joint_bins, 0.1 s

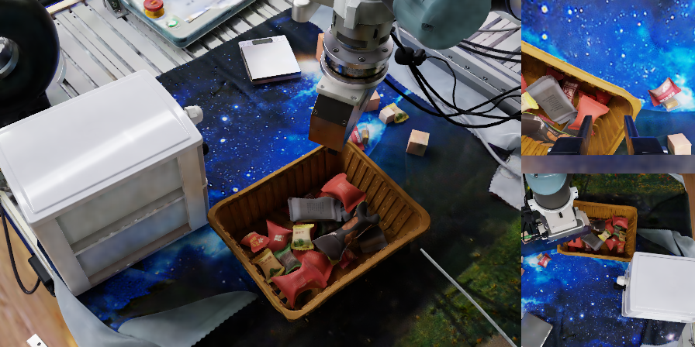R joints -20 -93 110 -107 -90 -41, 453 -41 104, 0 0 -100, 36 -93 0, 34. Camera 123 411 724, 46 -40 -79, -65 -76 1

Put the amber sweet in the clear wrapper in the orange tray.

122 133 125 126 128 108 82
